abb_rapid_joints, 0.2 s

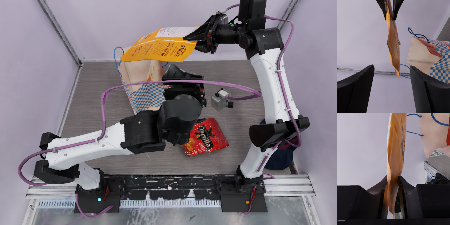R joints 12 105 130 -49 -52 68, 380 -66 460, 38 89 -25, -7 -24 -97, 15. L joints -81 92 104 -20 -69 68, 227 -24 463, 98 -21 -6, -11 -23 -97, 57. Camera -115 -6 855, 50 1 -87, -1 -100 -1
T_ROB_R: MoveAbsJ [11.8,105.4,130.3,-49.5,-52.1,68.4], vmax, fine, tool0;
T_ROB_R: g_MoveTo 15.2;
T_ROB_L: MoveAbsJ [-81.0,92.4,103.7,-19.9,-68.6,67.8], vmax, fine, tool0;
T_ROB_L: g_MoveTo 57.3;

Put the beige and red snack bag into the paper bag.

T_ROB_R: MoveAbsJ [11.8,105.3,130.0,-49.3,-51.8,68.5], vmax, fine, tool0;
T_ROB_R: g_MoveTo 11.3;
T_ROB_L: MoveAbsJ [-81.2,92.6,103.5,-19.2,-68.9,68.0], vmax, fine, tool0;
T_ROB_L: g_MoveTo 58.3;
